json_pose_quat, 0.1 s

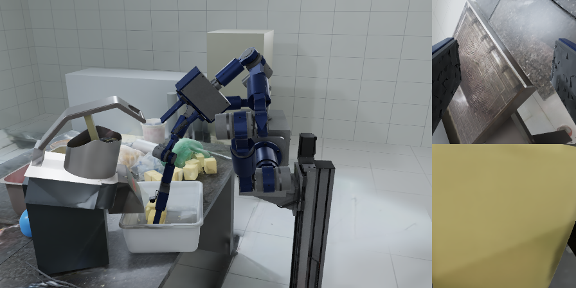R 517 -68 72, 27 2 -96, 12 -99 1, 65. L 352 357 651, 74 12 -66, -57 -38 -73, 52. Base. Head -24 42. Camera 150 1434 985, 6 -94 -34, -100 -6 0
{"right": {"position": [0.517, -0.068, 0.072], "rotation": [0.001, -0.989, -0.061, -0.135], "gripper": 0.065}, "left": {"position": [0.352, 0.357, 0.651], "rotation": [0.276, -0.770, 0.484, -0.310], "gripper": 0.052}, "base": [0.000, 0.000, 0.000], "head": [-0.418, 0.732]}

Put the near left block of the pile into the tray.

{"right": {"position": [0.516, -0.067, 0.068], "gripper": 0.060}, "left": {"position": [0.352, 0.357, 0.652], "rotation": [0.276, -0.770, 0.484, -0.311]}, "head": [-0.417, 0.732]}
